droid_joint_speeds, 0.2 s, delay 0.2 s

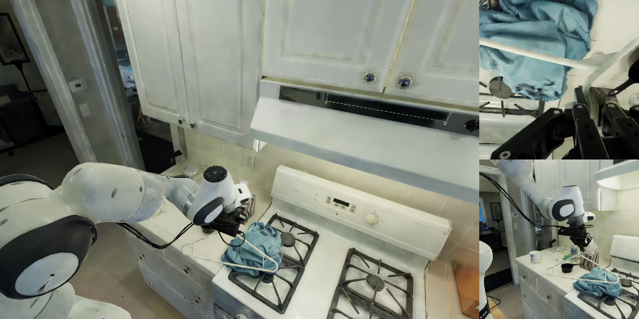R joints 17 -11 -32 -142 2 153 -19, 524 -126 242, 34 2 -94, -6 100 0, 8. Camera -42 -447 956, 75 39 -54, 46 -89 0

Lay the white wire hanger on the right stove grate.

[-0.44, 0.73, 0.12, 0.77, -0.16, -0.10, -0.91, 1.00]
